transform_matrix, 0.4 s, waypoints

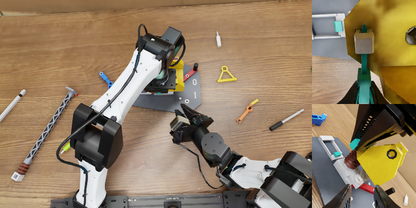R 281 -31 123, 86 46 -20, 47 -60 64, 26. L 350 34 124, 0 0 -100, -8 -100 0, 11. Camera 34 27 900, 33 2 -94, -4 -100 -4
right matrix: -0.178 0.471 0.864 0.281 0.649 -0.603 0.463 -0.031 0.739 0.643 -0.198 0.123; gripper: 0.026
left matrix: 0.997 -0.082 -0.001 0.350 -0.082 -0.997 0.003 0.034 -0.002 -0.003 -1.000 0.124; gripper: 0.011

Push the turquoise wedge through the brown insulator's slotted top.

right matrix: -0.177 0.472 0.864 0.281 0.650 -0.603 0.463 -0.031 0.739 0.644 -0.200 0.123
left matrix: 0.995 -0.095 0.006 0.364 -0.095 -0.995 0.000 0.033 0.006 -0.001 -1.000 0.122; gripper: 0.000
